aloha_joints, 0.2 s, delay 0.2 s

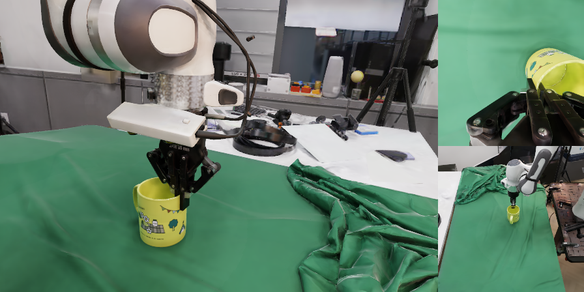R joints -4 20 -3 -141 4 161 -9, 477 -57 83, 0 0 -100, 2 100 0, 6. Camera 109 -282 343, 86 38 -34, 42 -90 6
[-0.064, 0.345, -0.048, -2.459, 0.072, 2.813, -0.155, 0.07]

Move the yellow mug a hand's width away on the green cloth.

[-0.051, 0.246, -0.063, -2.475, 0.051, 2.730, -0.134, 0.00]
